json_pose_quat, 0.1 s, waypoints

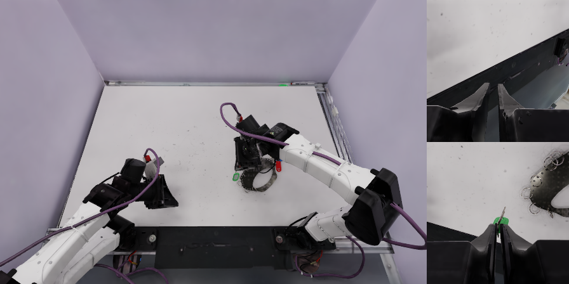R 219 -79 148, 27 29 -92, 13 -96 -27, 3. L 105 142 104, 24 -66 -72, -2 -74 67, 13. Camera -110 11 854, 52 0 -86, 0 -100 0
{"right": {"position": [0.219, -0.079, 0.148], "rotation": [0.144, -0.978, -0.043, -0.147], "gripper": 0.003}, "left": {"position": [0.105, 0.142, 0.104], "rotation": [0.358, 0.926, 0.033, 0.115], "gripper": 0.013}}

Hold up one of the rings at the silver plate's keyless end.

{"right": {"position": [0.245, -0.098, 0.150], "rotation": [0.169, -0.965, -0.038, -0.198], "gripper": 0.000}, "left": {"position": [0.115, 0.135, 0.122], "rotation": [0.403, 0.902, -0.059, 0.141], "gripper": 0.012}}
